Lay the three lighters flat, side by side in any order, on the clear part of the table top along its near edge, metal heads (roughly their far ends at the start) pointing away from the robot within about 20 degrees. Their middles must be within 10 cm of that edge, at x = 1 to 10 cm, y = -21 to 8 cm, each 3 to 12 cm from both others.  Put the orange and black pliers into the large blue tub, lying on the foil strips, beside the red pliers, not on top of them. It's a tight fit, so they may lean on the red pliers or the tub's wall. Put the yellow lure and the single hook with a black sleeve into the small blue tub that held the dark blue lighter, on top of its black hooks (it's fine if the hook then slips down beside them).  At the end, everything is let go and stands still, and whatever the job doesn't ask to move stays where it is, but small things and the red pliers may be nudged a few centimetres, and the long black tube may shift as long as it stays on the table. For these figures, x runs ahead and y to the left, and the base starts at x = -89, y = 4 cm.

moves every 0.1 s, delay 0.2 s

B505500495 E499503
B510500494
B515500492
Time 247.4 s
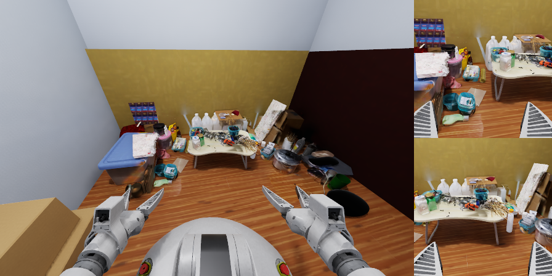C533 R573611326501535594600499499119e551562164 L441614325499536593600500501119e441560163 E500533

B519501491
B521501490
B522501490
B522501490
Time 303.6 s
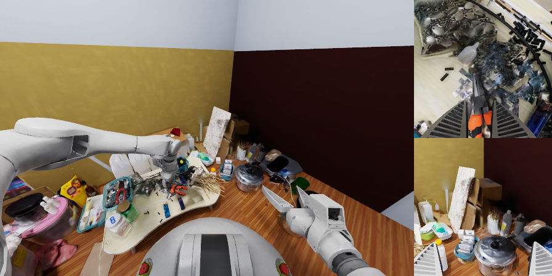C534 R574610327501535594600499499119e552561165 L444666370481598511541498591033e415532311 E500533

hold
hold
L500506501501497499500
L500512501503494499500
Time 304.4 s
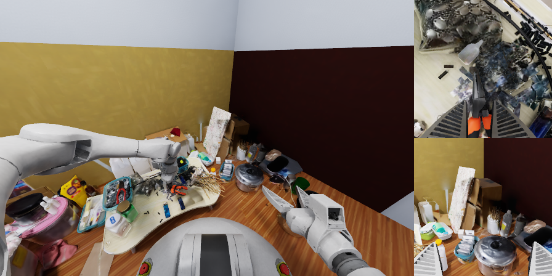C534 R574610327501535594600499499119e552561165 L444670370481598512534495594033e415536311 E500533

L497511496
L498509498
L500506502
L501505503
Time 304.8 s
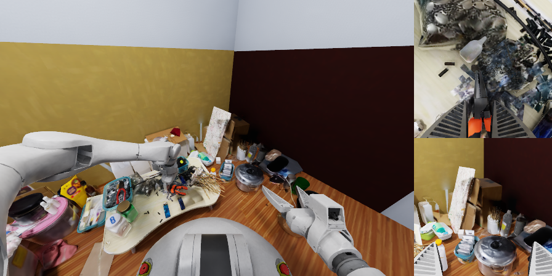C534 R574610327501535594600499499119e552561165 L444673369482598511532495595033e414540310 E500533

L501504503
L501502503501501500476
L501501502501502500476e499505498
L500501500500501500488e498505498
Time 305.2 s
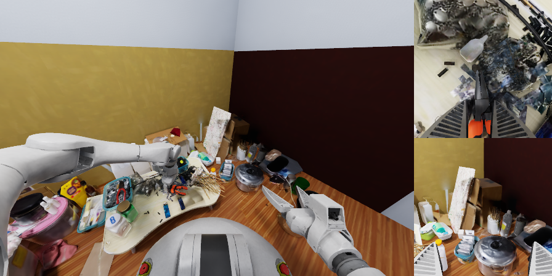C534 R574610327501535594600499499119e552561165 L444674370481598511532495595027e415541310 E500533

L500502499500501500489
L500502499500501501489
L500501500500501501489
hold
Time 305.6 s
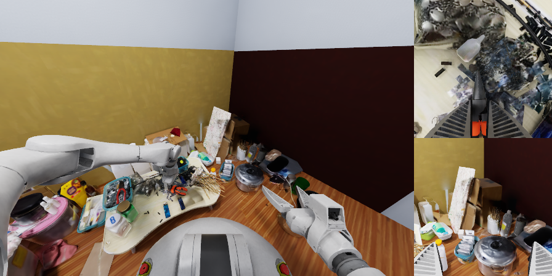C534 R574610327501535594600499499119e552561165 L444674370482598512532495594021e415542310 E500533

hold
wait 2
L500495499
L500490499
L499476500500503500490
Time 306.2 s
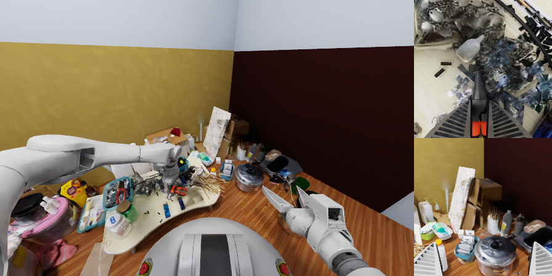C534 R574610327501535594600499499119e552561165 L444674370481597512533495594021e415541310 E500533

L497464503501506500490
L491451507501510500490
L485444508501513500490
L477454514502512499490
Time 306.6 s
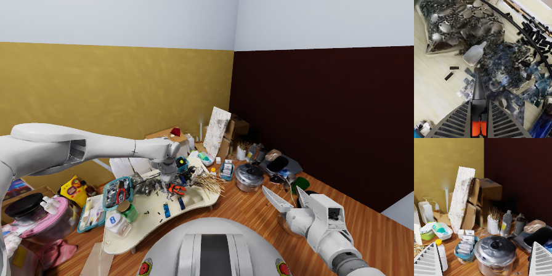C534 R574610327501535594600499499119e552561165 L442666368481597511539497592021e412533309 E500533

L472468517502510499490
L466479513501509500490
L478486510501505501490
L477488509501505501490
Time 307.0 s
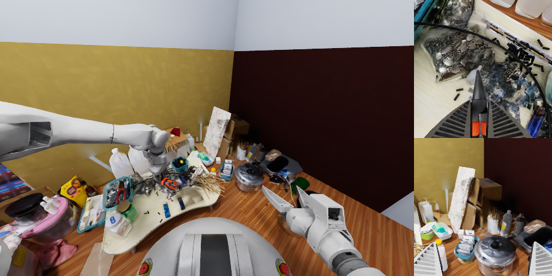C534 R574610327501535594600499499119e552561165 L435653370483598514552497586020e406520304 E500533

L471488510501507501490
L463486512501508500490
L476490509501505500490
L475492506501505501490
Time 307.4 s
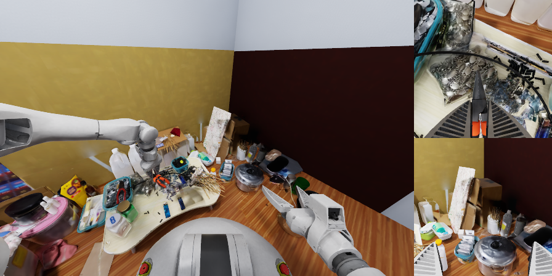C534 R574610327501535594600499499119e552561165 L424649372484598515559497581020e401517299 E500533

L469491505501508501490
L461489505501509501490
L475492504500505500490
L475493501500505501490
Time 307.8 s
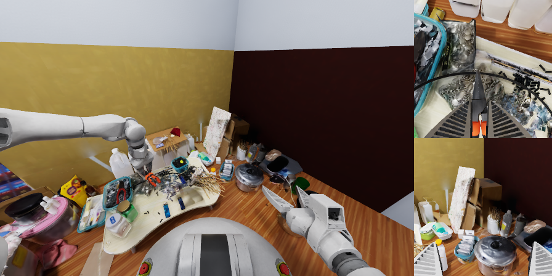C534 R574610327501535594600499499119e552561165 L414646374485597517567497575020e397515295 E500533

L469493499501507501490
L461492498501508501490
L474494499500505500490e497493493
L474496496500505501490e497493493
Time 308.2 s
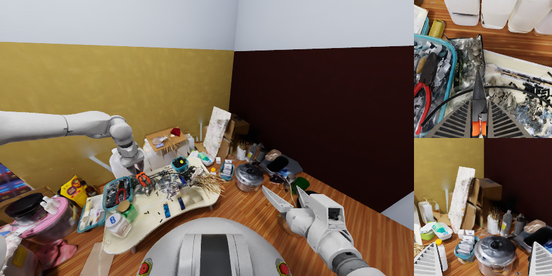C534 R574610327501535594600499499119e552561165 L401643374486597518574498567020e393514290 E500533

L471492497501507501490
L463492493501508501490
L475496494500505501490
L475497492500505501490
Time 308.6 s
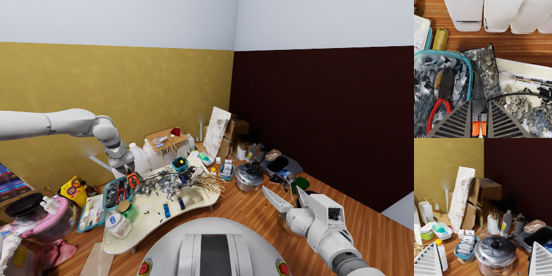C534 R574610327501535594600499499119e552561165 L392642372488597519579498561020e391513287 E500533

L469497490501507501490
L462497486500508501490
L476498492500505500490e499495496
L477503492500505501490e500497499
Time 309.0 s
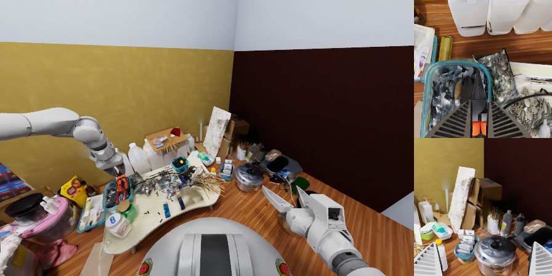C534 R574610327501535594600499499119e552561165 L381641368489597520584499554020e389513282 E500533

L472502496501507501490
L469507491500507501490
L478507490499504501490
L488512493
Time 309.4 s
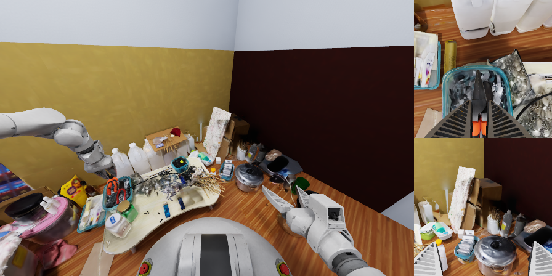C534 R574610327501535594600499499119e552561165 L369643364491597522589499545020e388513281 E500533

L492516496
L492517497
L493514499
L493511500
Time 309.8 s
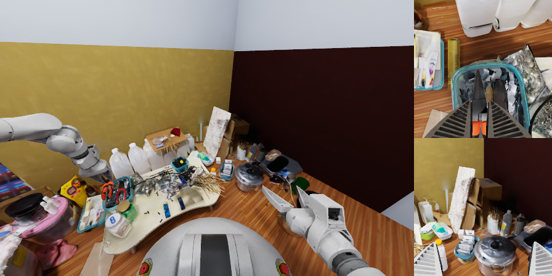C534 R574610327501535594600499499119e552561165 L365648362492597521590498543020e388514282 E500533

L494509500
L495507500
L495506500
L494506500
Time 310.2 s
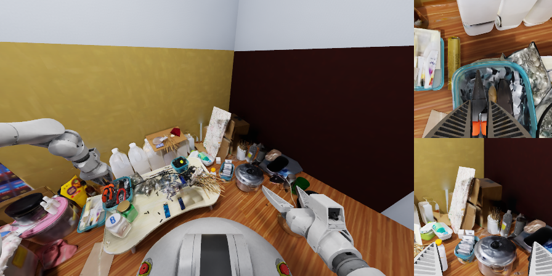C534 R574610327501535594600499499119e552561165 L364652361492597521590499543020e389516283 E500533

L494506500
L495506500e504498506
L496504500e504496506
L499496508
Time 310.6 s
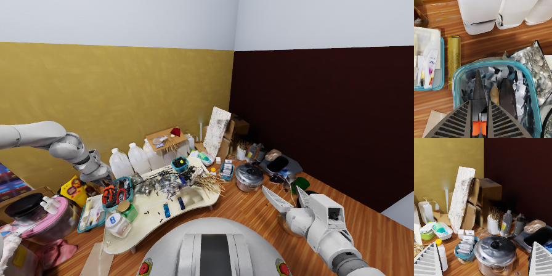C534 R574610327501535594600499499119e552561165 L363655360491598520590499543020e389517284 E500533

L500495508
L499498504
L499499503
L499499502
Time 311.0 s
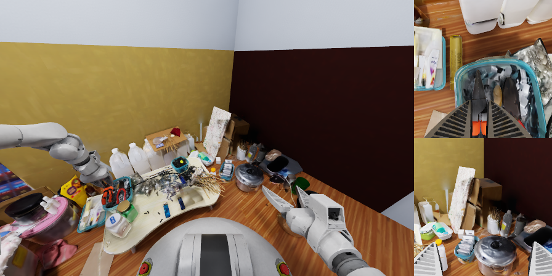C534 R574610327501535594600499499119e552561165 L363655360491597520590500543020e390516286 E500533

L499499502
hold
hold
hold
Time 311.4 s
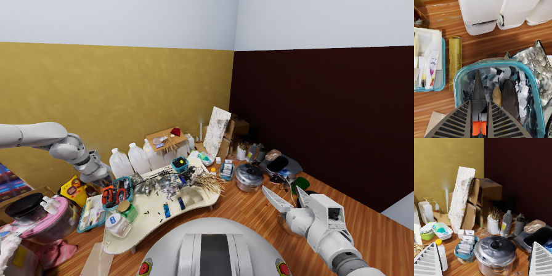C534 R574610327501535594600499499119e552561165 L363655361491597521590499543020e390516286 E500533

hold
L499505498499499500490
L499510496498498499490
L501509497498498499490
L502508498
L503508499
L502508499
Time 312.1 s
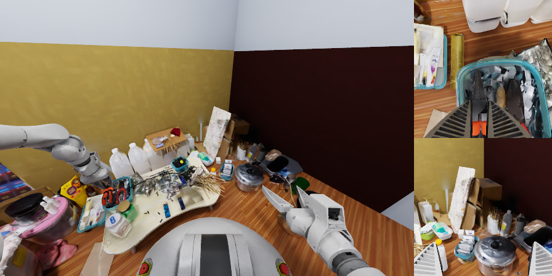C534 R574610327501535594600499499119e552561165 L362657360491598519590500545020e391517288 E500533

L502507500
L502507500
L502507500
L503507499
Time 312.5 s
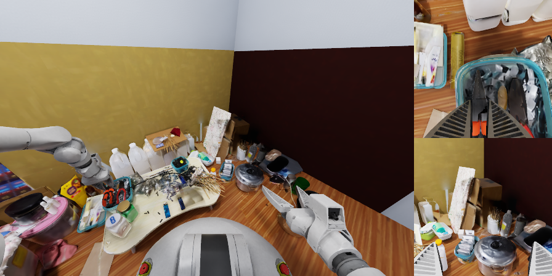C534 R574610327501535594600499499119e552561165 L362660360490598519589500545020e392519289 E500533

L503506499
L503504499500500499514
L503502499500500499508
L502501499499500499506
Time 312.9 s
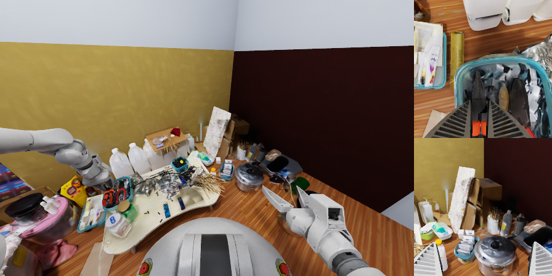C534 R574610327501535594600499499119e552561165 L362662360490598519589500545021e393520290 E500533

Le503499504
L503501499
hold
hold
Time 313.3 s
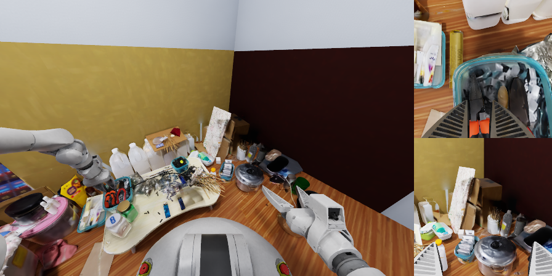C534 R574610327501535594600499499119e552561165 L362662360491598518589500545029e393520291 E500533

hold
hold
hold
hold
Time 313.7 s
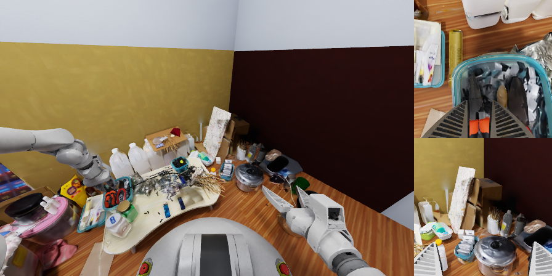C534 R574610327501535594600499499119e552561165 L363662360491598518589500545029e393520291 E500533

L500482500
L501463500
L516455501500498500493
L531456501500495499493
L539473501500494498500
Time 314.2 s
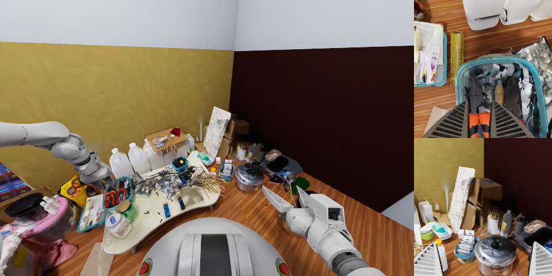C534 R574610327501535594600499499119e552561165 L363656359491598517589500545029e392517288 E500533

L537489500500494498500
L536498498499494498500
L523499499499496499500
L523500499499496500500
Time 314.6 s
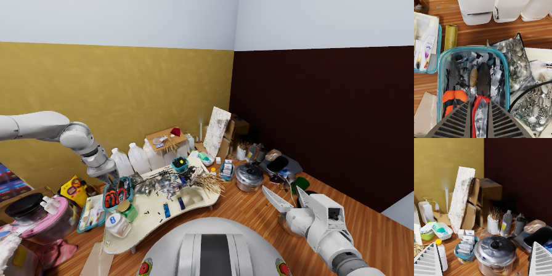C534 R574610327501535594600499499119e552561165 L379645359492599515585498552021e389511281 E500533

L530500498499495499500
L537500498499495499500
L523500499499496500500e506492507
L524503499499496499500e508492510
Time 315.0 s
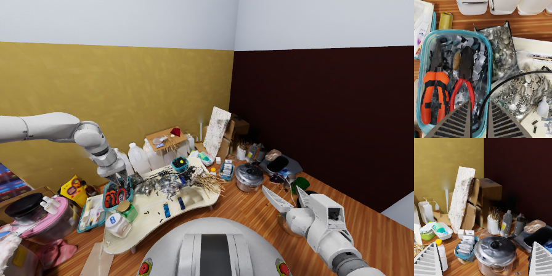C534 R574610327501535594600499499119e552561165 L390645358494599513581498558021e389510281 E500533

L531501504500495499500
L537504501499494499500
L523504498499496500500
L522508497499496500500
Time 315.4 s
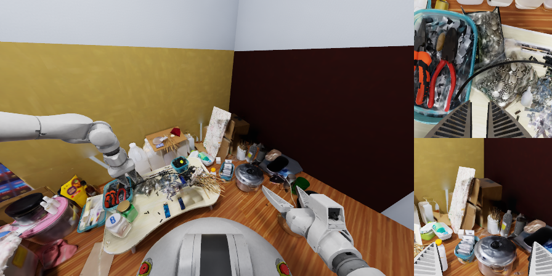C534 R574610327501535594600499499119e552561165 L402646358495599511577497564021e391508284 E500533

L529511497498495499500
L535514496498495499500
L522511496498497500500
L522511495498496499500
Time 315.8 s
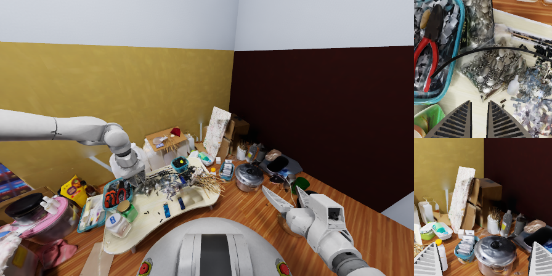C534 R574610327501535594600499499119e552561165 L413648357496599510572496569021e394509288 E500533

L528513497498494499500
L534516496498494499500e503520510
L521516491498496499500
L519521488497496499500
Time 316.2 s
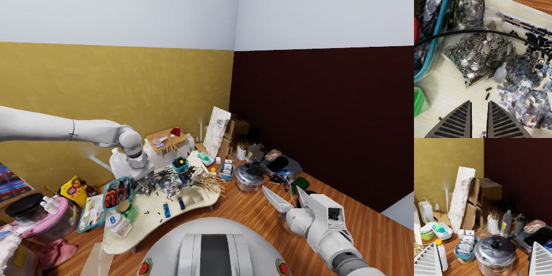C534 R574610327501535594600499499119e552561165 L425651358497600509568496574021e397511293 E500533

L525521493497494499500
L527525490496494499500
L518523486496495500500
L512522489497496500500
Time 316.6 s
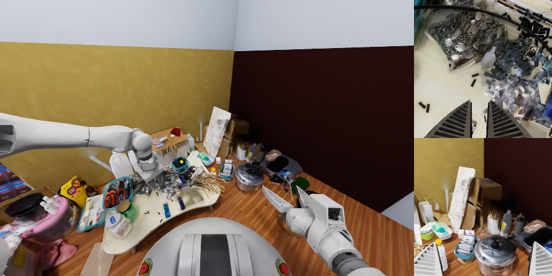C534 R574610327501535594600499499119e552561165 L435657358499600507562495578021e397519296 E500533

L510520493498497499500
L507519494498497499500
L505516496499497500500
L504513497499497500500
